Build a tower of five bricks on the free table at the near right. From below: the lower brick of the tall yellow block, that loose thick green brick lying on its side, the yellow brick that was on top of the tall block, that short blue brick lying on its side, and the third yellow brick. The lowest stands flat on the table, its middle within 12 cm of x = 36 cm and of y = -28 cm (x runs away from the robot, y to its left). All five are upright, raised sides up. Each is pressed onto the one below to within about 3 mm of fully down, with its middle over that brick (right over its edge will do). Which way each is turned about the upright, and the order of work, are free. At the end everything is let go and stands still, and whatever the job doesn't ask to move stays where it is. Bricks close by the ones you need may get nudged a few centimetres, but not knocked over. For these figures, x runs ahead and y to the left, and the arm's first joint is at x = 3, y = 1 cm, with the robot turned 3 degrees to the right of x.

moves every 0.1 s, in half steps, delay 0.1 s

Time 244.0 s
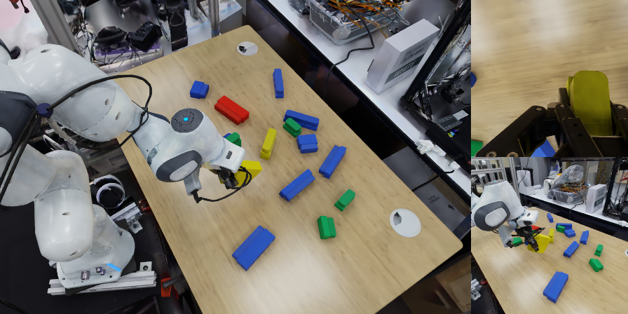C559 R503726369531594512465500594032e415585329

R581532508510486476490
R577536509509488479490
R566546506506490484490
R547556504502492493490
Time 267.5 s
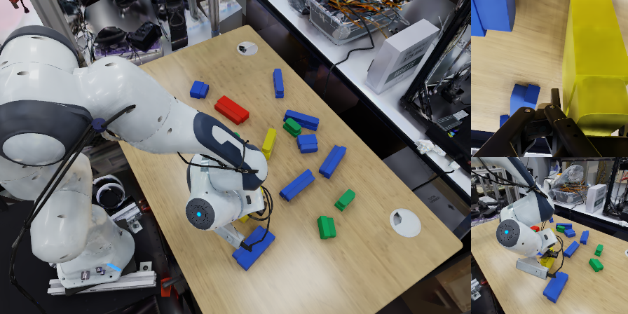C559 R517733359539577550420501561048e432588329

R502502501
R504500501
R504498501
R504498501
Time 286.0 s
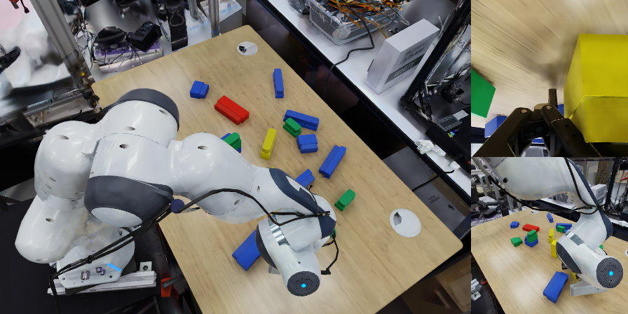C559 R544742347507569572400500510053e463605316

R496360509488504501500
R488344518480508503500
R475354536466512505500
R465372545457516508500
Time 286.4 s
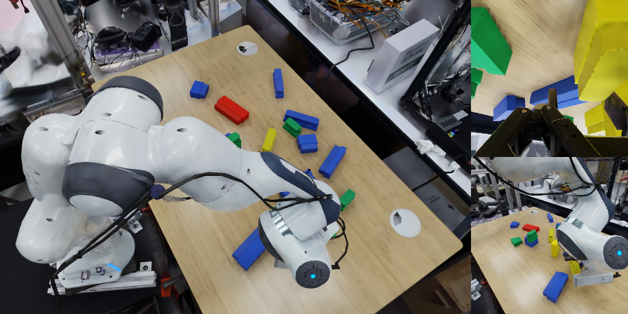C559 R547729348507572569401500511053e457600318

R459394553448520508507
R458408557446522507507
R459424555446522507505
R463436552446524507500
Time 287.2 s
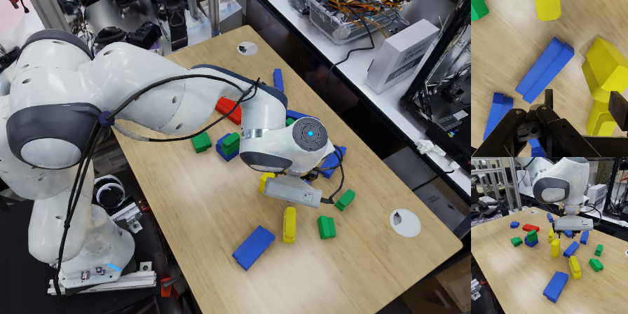C559 R540713365503597523404496526060e437590330

R490482538451524510500
R496490537451524512500
R503496532452524514500
R507502531450526516500
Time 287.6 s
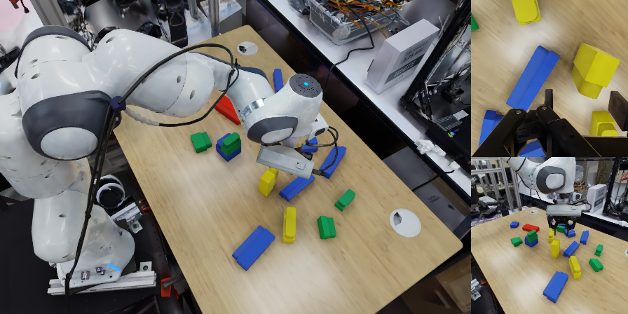C559 R535713371496600499407497536060e440592334

R512502528451526518500
R514502527451524518500
R517502524451524518500
R519500522453522517500
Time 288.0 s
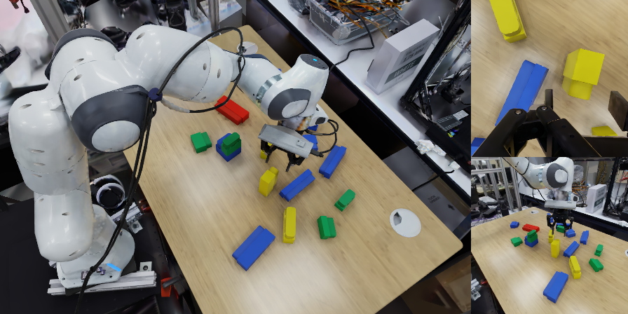C559 R533717375481595474411495546060e451599341

R523494516463518510500
R525492514465518508500
R521488509465518510500
R519482507469516507500
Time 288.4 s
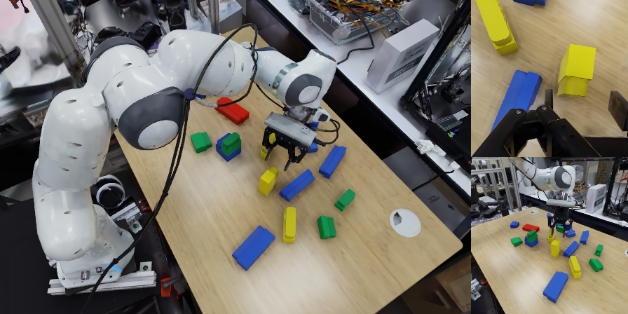C559 R532720377469586460415494553060e460609349

R520484511465516510500
R520486511462516513500
R520486511465516510500
R525488514471514506500
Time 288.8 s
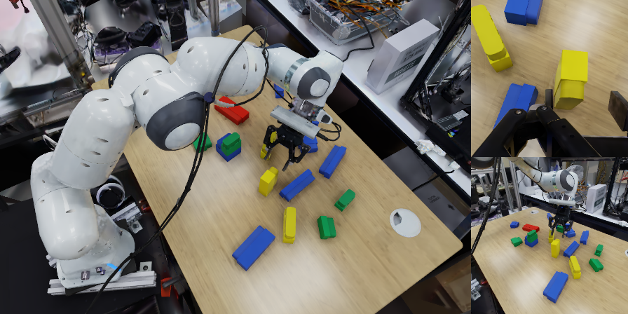C559 R532721378458575449419494558060e467620355

R526484509481510499500
R524478506486508496500
R522470504492506492500
R517464501493504491500
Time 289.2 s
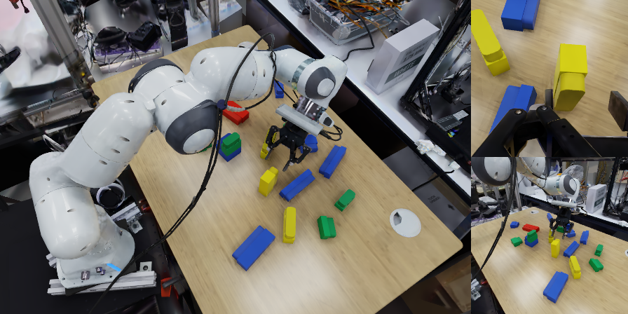C559 R533723379454571446421494561060e471629359

R515464502493504490500
R513466501493504490500
R508472500495502491500
R504480499496502495500
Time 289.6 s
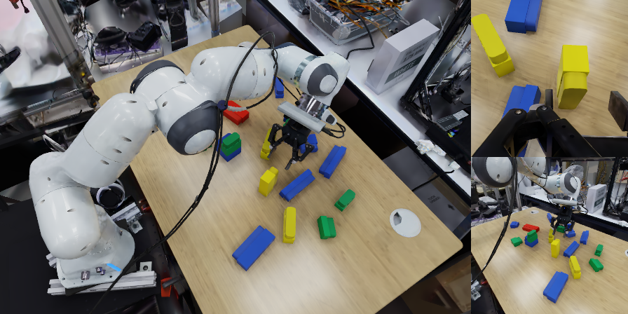C559 R535720380455571446421498562060e472630359

R499488496
R497492497
R497496497
R497498497
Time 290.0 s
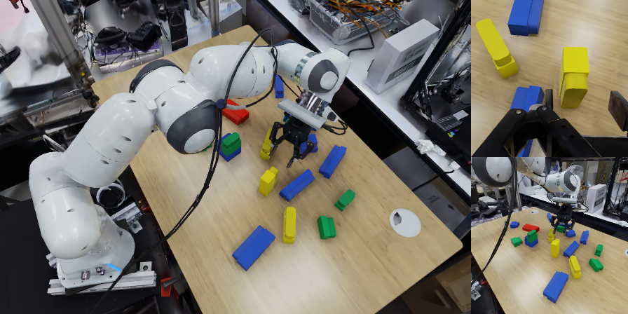C559 R535719380456571445422500562060e471630359

R495498497
R495500497
R495500497
R495502497
hold
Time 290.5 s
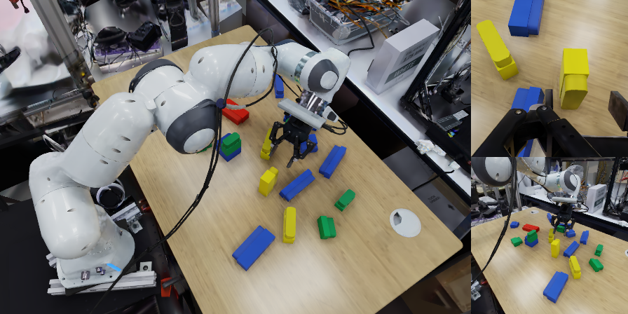C559 R535719379456571445422500562060e471629359

hold
hold
hold
R503502503
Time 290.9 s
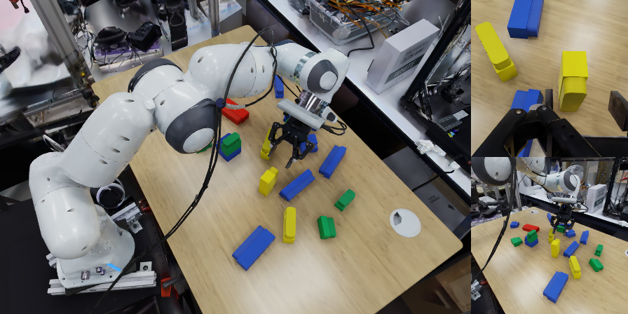C559 R534719379455570445422499562060e471629359

R503502503
R501508498
R498514494
R489528482
R479540471
R471548463
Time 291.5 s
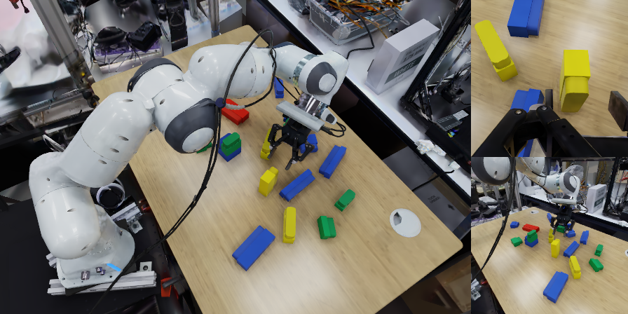C559 R534722377456571445421500562060e470627359

R468546461
R469540465
R478524475
R482518480
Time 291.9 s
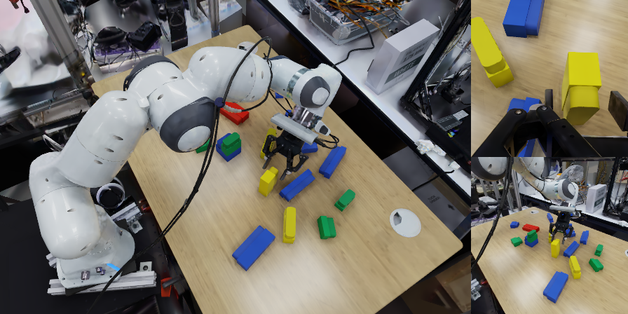C559 R530729372456570444421499562060e469625357

R485516483
R488516487
R488516487
R490514488
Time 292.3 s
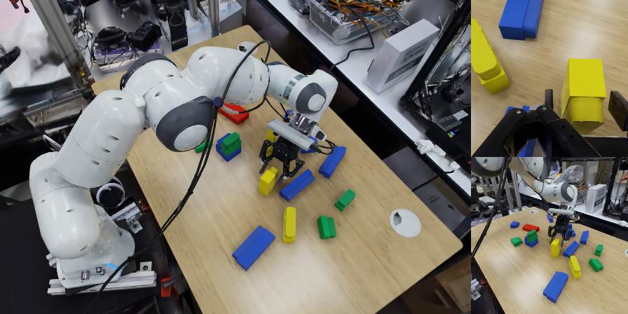C559 R527731370456570444421499561060e469623356

R493512491
R495512491
R495512491
R498508494
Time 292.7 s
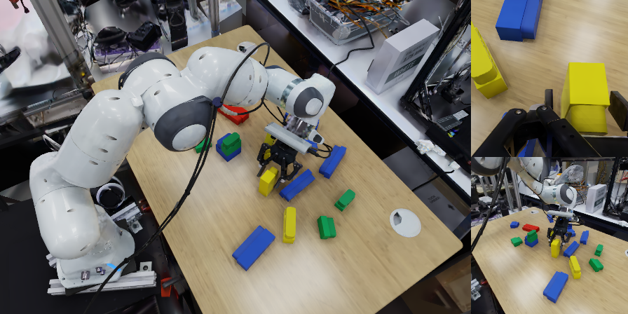C559 R526733368456570444421499562060e468622356

R499506496
hold
hold
R504500501
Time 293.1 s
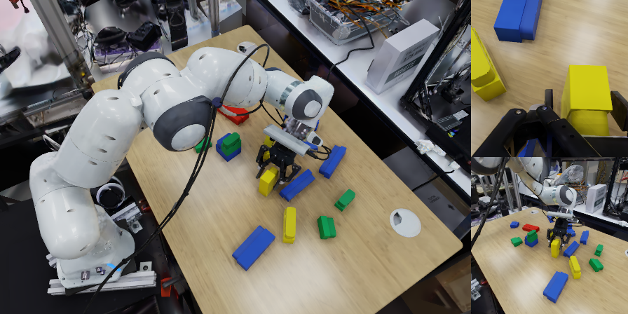C559 R525733368456570444421499562060e468621355

R505500503
R505500503
hold
hold
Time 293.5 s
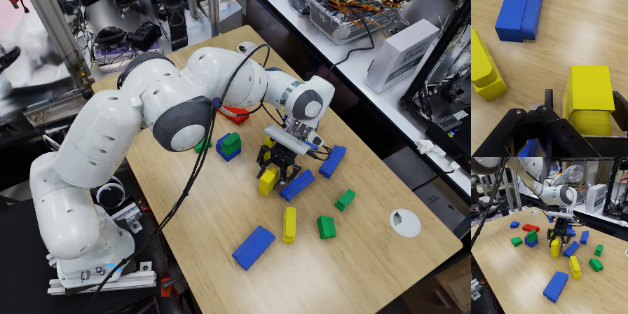C559 R526733367456571445422500562060e468621355

R499502504
hold
hold
hold
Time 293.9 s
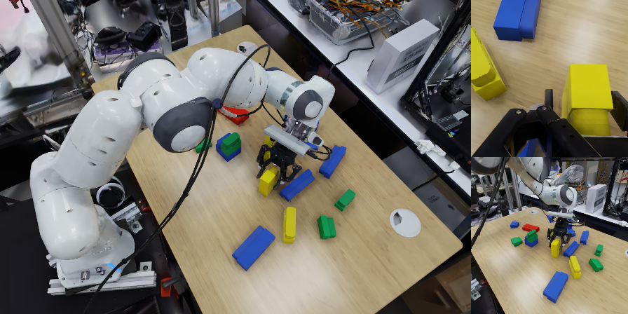C559 R526733368456571445422499562060e468621355

R502500499500498500460
R501500498500498500460
R501500498500498500460
R501500498500500500460
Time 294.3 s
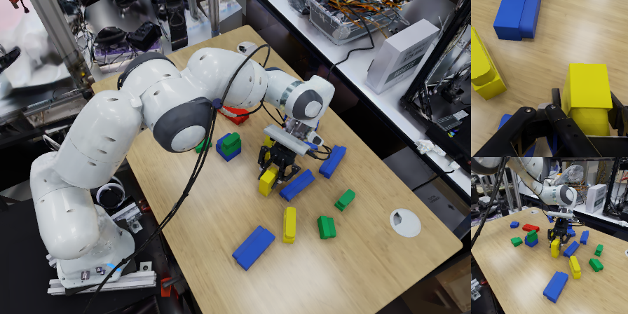C559 R526733368456571445422499562037e468621355

R502500499500500500463
R500500500500500500469
R500500500500500500469
R500484500500500500469
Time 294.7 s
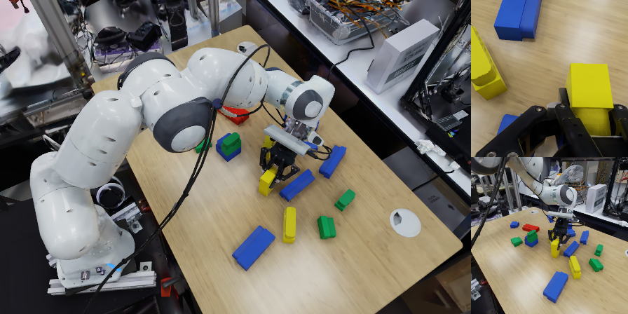C559 R526733368456571445422500562032e468621355

R500470500
R501436496502502499490
R499408490504504499490
R496396472509514495490
R492396458514522492490
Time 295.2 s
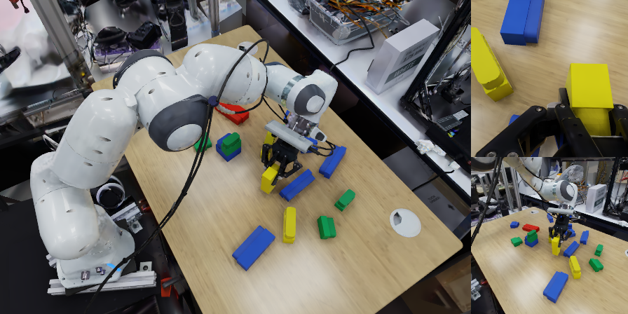C559 R528725368458573447423501563032e465616352

R488410441521534486490
R485426432524540483490
R486442427527544478490
R483452426526546474490
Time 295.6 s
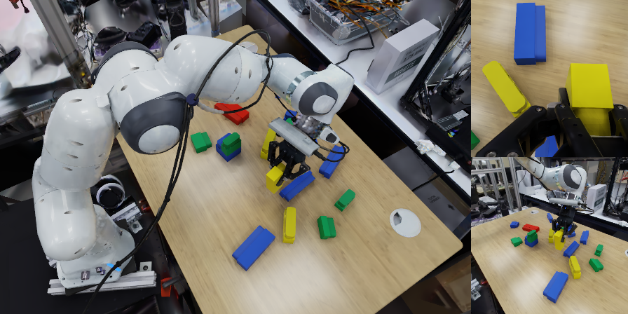C559 R530712358457581461434501575032e459606344

R483460426523546473490
R482464428523546471490
R484470428520546469490
R486474427520546467490
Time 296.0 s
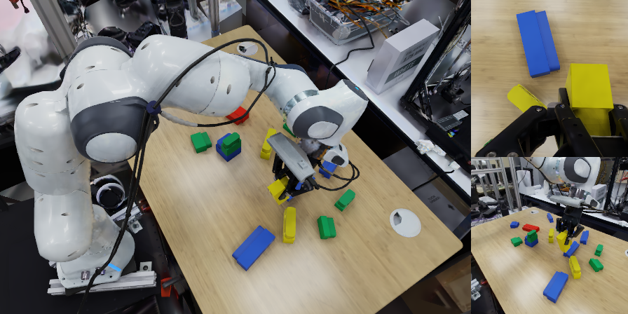C559 R531707345463591479452501588032e449596334

R488482427517546466490
R490486426517546466490
R490492426516546467490
R492498426513544465490
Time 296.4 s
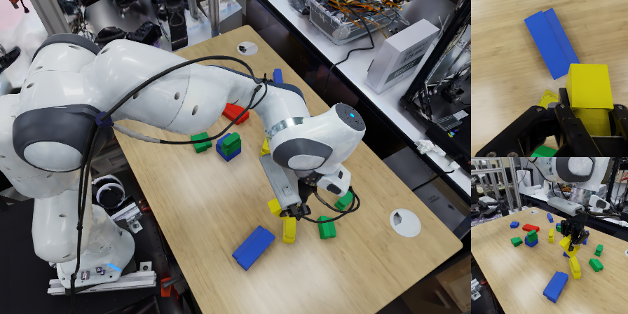C559 R532705331477597492473502596032e438590327

R493504425511544464490
R496510426511546464490
R496516426509546464490
R498520426507546465490
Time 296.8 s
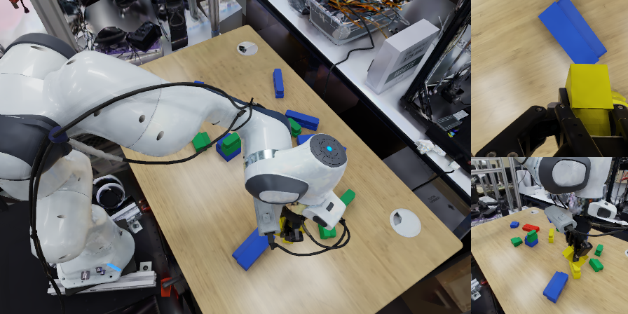C559 R533706320492600497491502600032e430587323

R500526427504546463490
R500530427502544464490
R501536429499544465490
R500538427497544466490
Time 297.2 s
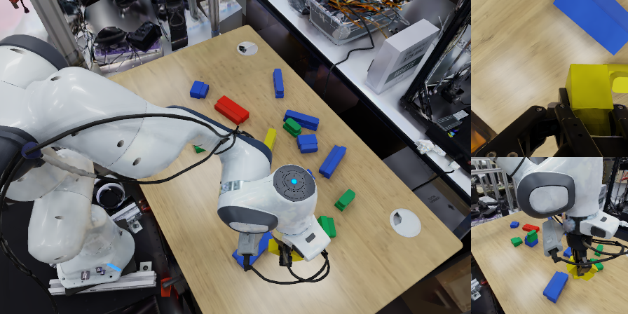C559 R534712307513599497517501599032e425586321

R503540429493544467490
R503540431491544467490
R506544434489544468490
R510540441488540472490
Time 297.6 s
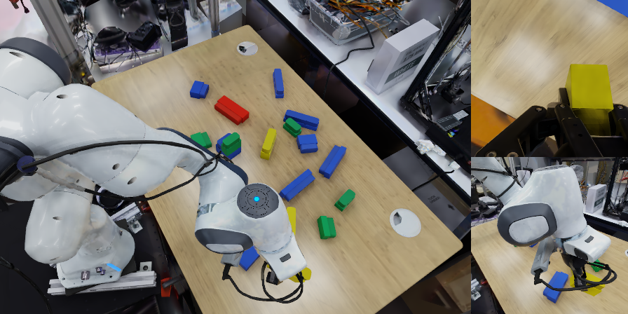C559 R533717297529595488537501593032e426586319

R510538454492532477490
R513534459493528481490
R514530461494526485490
R520528459492528486490
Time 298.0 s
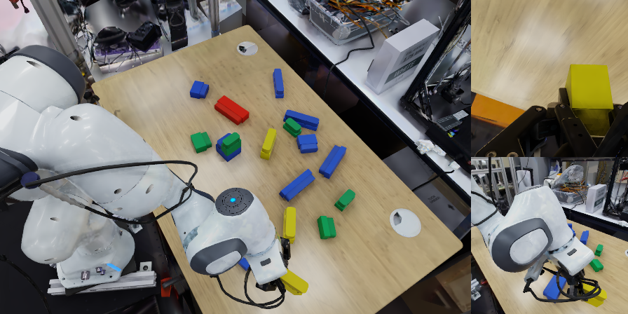C559 R532722294536591480549500587032e429587317

R525524456490526486490
R529526455487528483490
R532522458487524485490
R534528451481530483490
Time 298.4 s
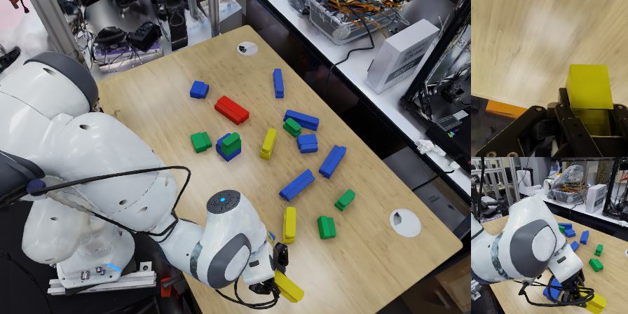C559 R531725291540588473558498581032e433588316

R535530447476538480490
R536534444470542475490
R538534452470542475490
R538534458471538477490
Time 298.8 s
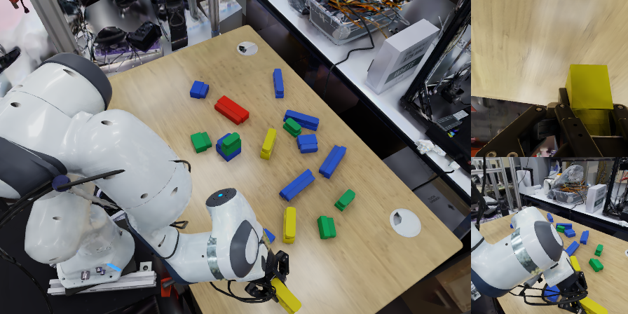C559 R531729285542581458572499570032e438590318

R536538467474530482490
R533540470480520487490
R530530475485512492490
R528526475488506495490
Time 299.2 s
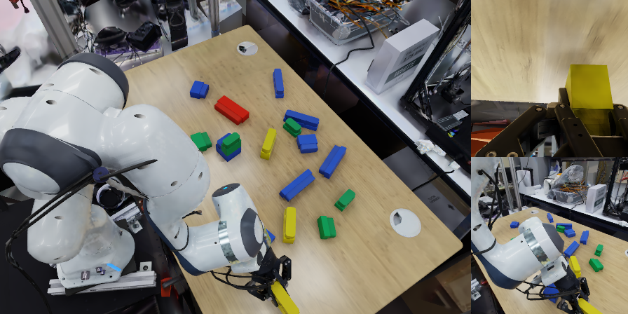C559 R532736283540573445581499558032e445593321

R529522477491504496490
R529520479491502496490
R528520482491502496490
R528520482491502496490
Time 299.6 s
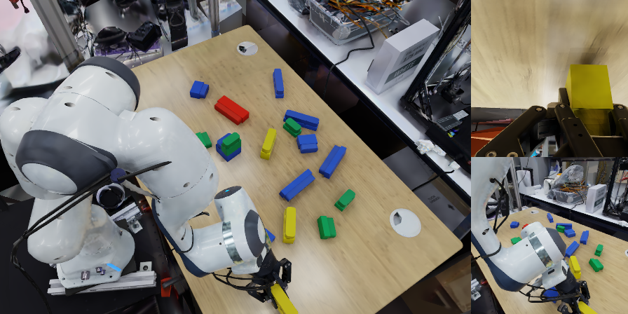C559 R532739283540573445582499557032e449595322

R526518482491500496490
R526516482491500496490
R526514482491500496490
R526512482491500496490
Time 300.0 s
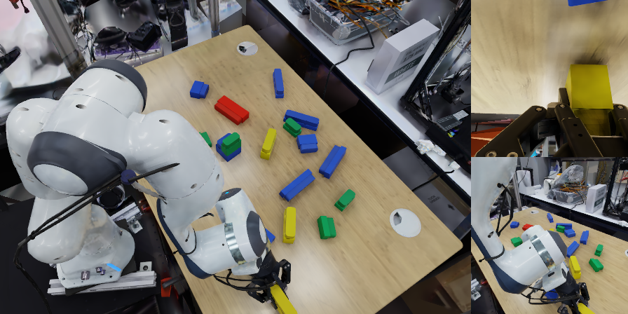C559 R532741283540573444582499557032e451596322

R528510482491500498490e525516493
R526506482491502498490e523514494
R524506481491502498490
R521504478493502498490
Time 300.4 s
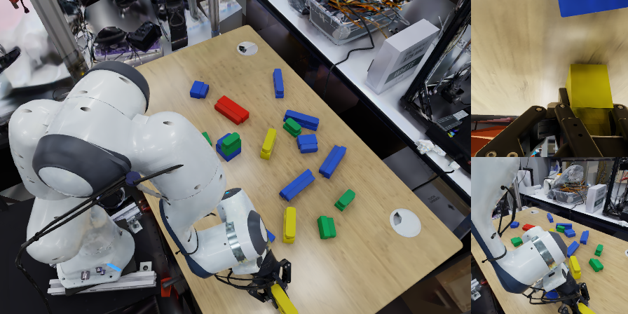C559 R533742283540572444582499557032e452597321

R521504478494502500490
R521504478494502500490
R517504481494502500490
R513504488
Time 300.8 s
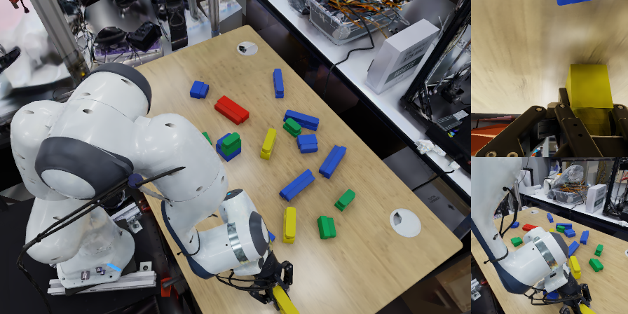C559 R535742281540571442582499557032e453598321

R507504494
R499504498
R496504501
R494504502
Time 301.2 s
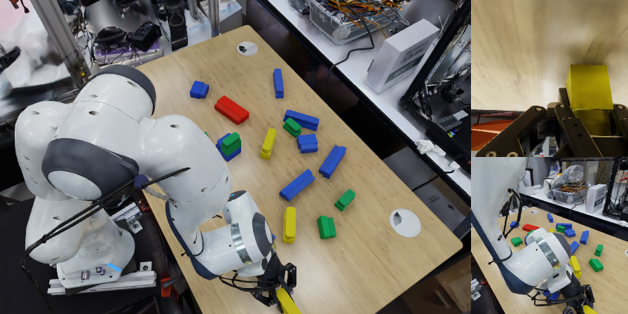C559 R536742280541570441582499557032e454598321

R494504502
R494504502
R494504502
R494504502
R494504502
R494504502
R494504502
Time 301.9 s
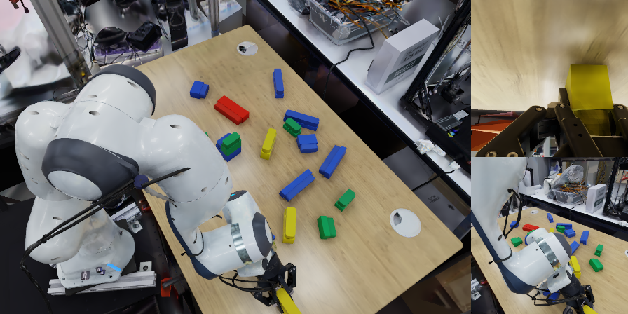C559 R536742280540570441583500556032e454598321

R494504502501498502521
R494504502500498500521
R494502502500498500521
R500496500500500500514
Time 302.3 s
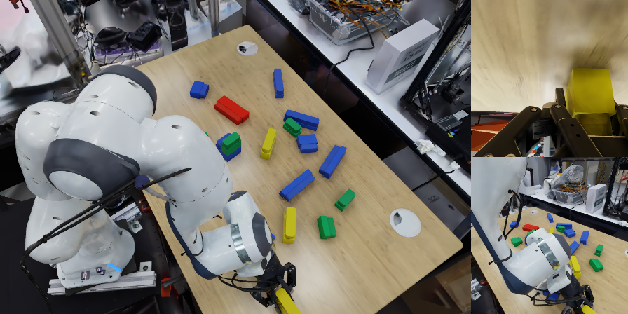C559 R534744280539571441583501556048e455599321

R509470502
R511452501
R509414504
R510378506501496496500
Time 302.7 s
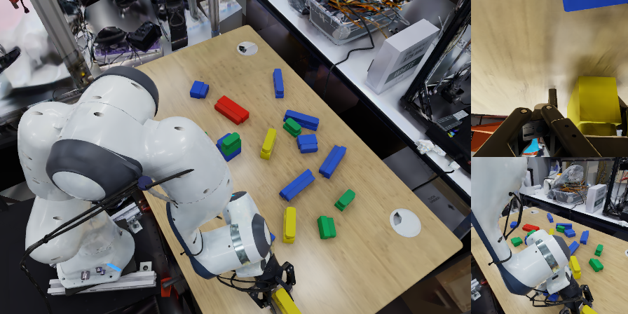C559 R534744280538571441583502556053e454598321

R497356528505492496500
R480346547510486499500
R463366569513482501500
R454386579513480503500
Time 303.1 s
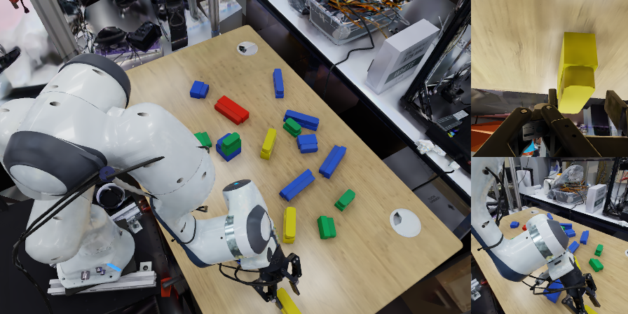C559 R536730284539573443581503559053e443592321

R449406585514478504500
R459430568511484501500
R460438572509482502535
R461442575509482504535
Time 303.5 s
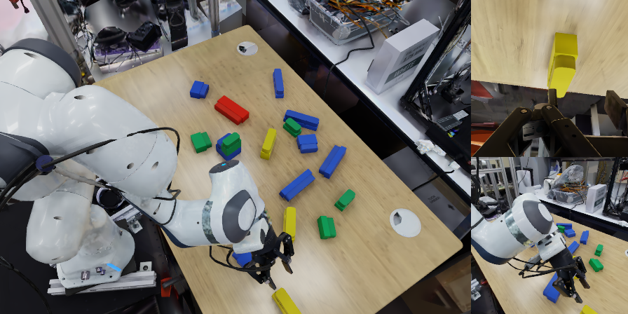C559 R531719294541577451575502566054e427587320

R460440588512480505532
R468444571511484501523
R466444572511482501514
R461446577511480503505
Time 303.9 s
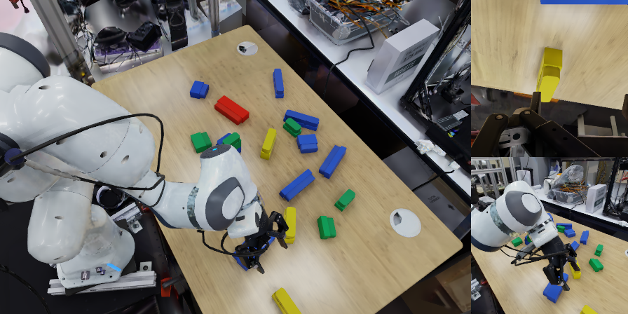C559 R526715304540581458570502572086e418585320

R458448587512478505500
R466452572509482502500
R463454575509482502500
R461456575507482504500
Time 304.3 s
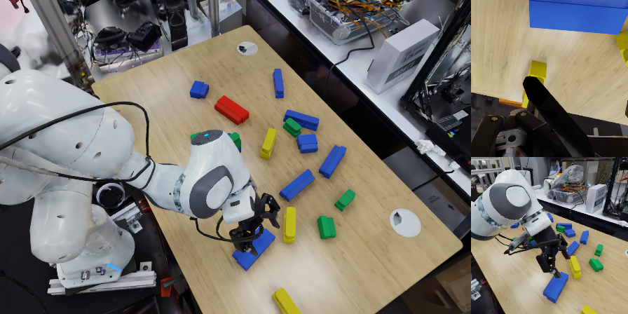C559 R522711316540585467562501578088e408585319

R455456585508482506500
R463458567505486505500
R461460569505484505500
R460462572508482506500
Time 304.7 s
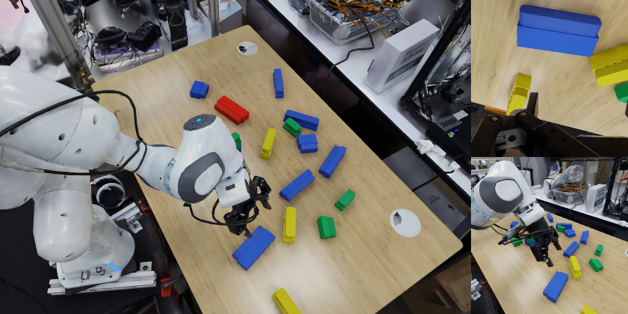C559 R517708328538588473555501583088e402585317

R457464583508480508500
R465466566508486506500
R463470567506486507500
R462472571507484509500
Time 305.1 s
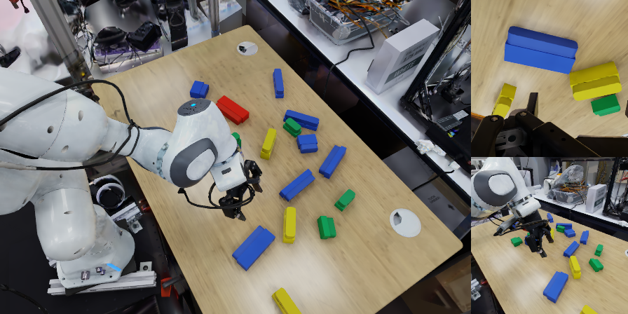C559 R513706338536591479549501587088e398586314

R457476583509480510500
R465476566508484506500
R467478567508484506500e480506474
R466480570507484509500
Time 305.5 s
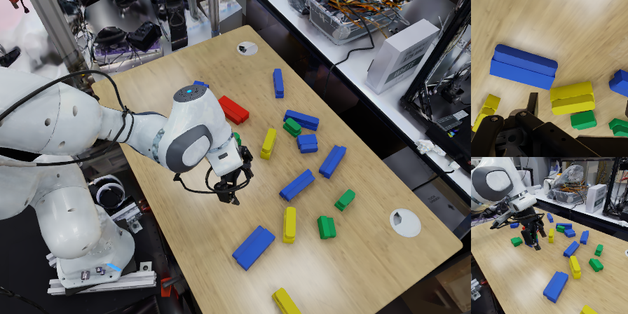C559 R507706350532593485540501592088e397586311

R461482582507482510500
R467482567505486509500
R470482571505486509500
R471484575505484509500
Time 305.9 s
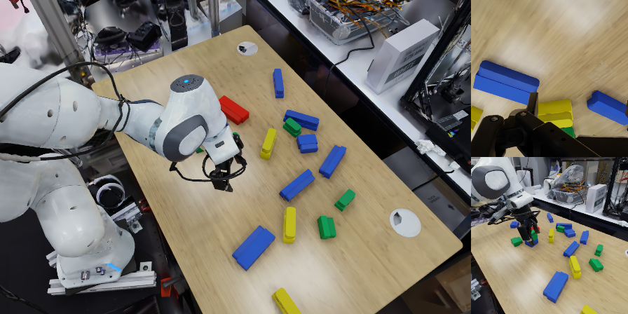C559 R502707359528595490533500594088e398586311

R470488585505482511500
R478490571505486509500
R479496572503484510500
R478500577501484512500
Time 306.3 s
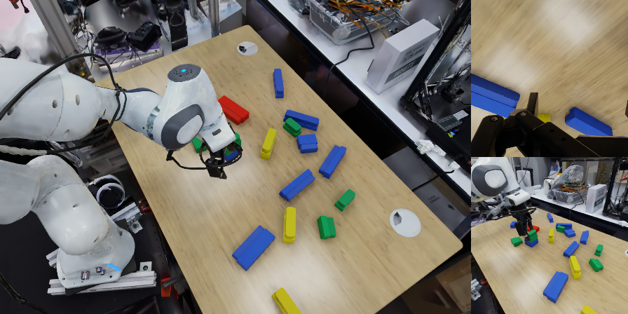C559 R497707370524597494525499597088e400586310

R473504589502482514500
R481502574501486512500
R482504576501484512500
R480508578502482514500
